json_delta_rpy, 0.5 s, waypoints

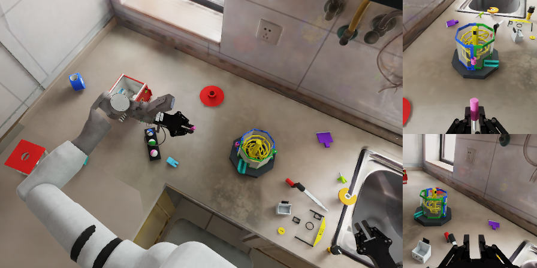R 381 -338 212, 70 70 -12, 71 -69 14, 14. L 440 253 150, 31 -82 -48, -94 -34 -3, 11. Camera 99 26 1024, 36 19 -91, 47 -88 0

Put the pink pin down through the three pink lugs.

{"right": {"position": {"x": -0.2, "y": -0.1, "z": 0.0}}, "left": {"position": {"x": 49.9, "y": -144.0, "z": 7.1}, "rotation": {"roll": -24.2, "pitch": -7.0, "yaw": -4.5}, "grip": 0.00}}
